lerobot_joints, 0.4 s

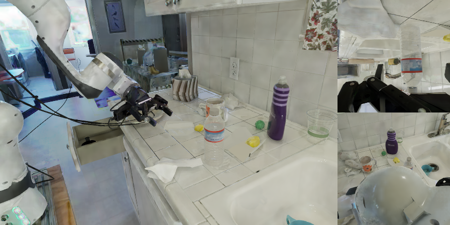R joints 36 2 -22 -143 -78 115 142, 495 -87 129, 29 -85 -45, 95 32 1, 87. Camera 165 -685 460, 46 79 -41, 84 -54 -8
{"j1.pos": 35.8, "j2.pos": 1.6, "j3.pos": -22.2, "j4.pos": -142.5, "j5.pos": -77.8, "j6.pos": 114.8, "j7.pos": 142.0, "grip.pos": 100}

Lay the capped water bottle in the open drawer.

{"j1.pos": 29.6, "j2.pos": 7.1, "j3.pos": -27.8, "j4.pos": -133.4, "j5.pos": -84.6, "j6.pos": 119.2, "j7.pos": 137.1, "grip.pos": 100}
